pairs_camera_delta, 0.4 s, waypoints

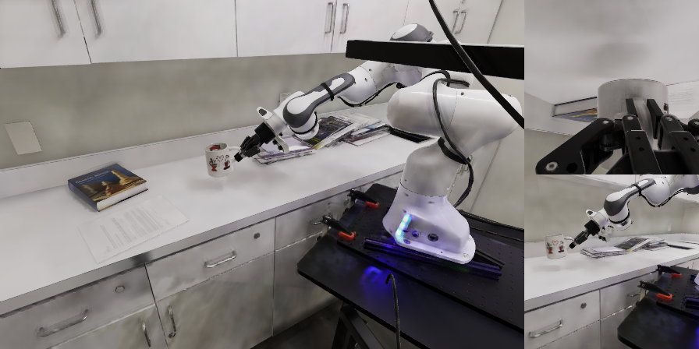R -93 -67 1056, -74 66 11, 28 45 -85, 17. Camera 555, 0 -88 -47

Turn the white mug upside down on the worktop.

position x=-21 y=-31 z=-3 rotation rx=-28.6 ry=+23.1 rz=+3.6 grip=-17
